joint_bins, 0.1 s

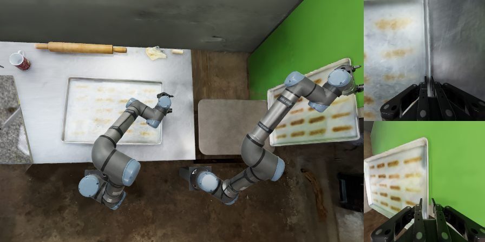R joints -122 -121 -30 -87 48 -44, 462 -1015 624, -2 -79 -62, -2 -62 79, 29. L joints -121 -119 -98 -53 90 -29, 467 -80 40, 0 0 -100, -4 -100 0, 13. Camera 158 5 1632, 15 -14 -98, -2 -99 14

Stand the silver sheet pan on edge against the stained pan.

129 128 130 125 127 129 86 126 128 128 128 128 127 1
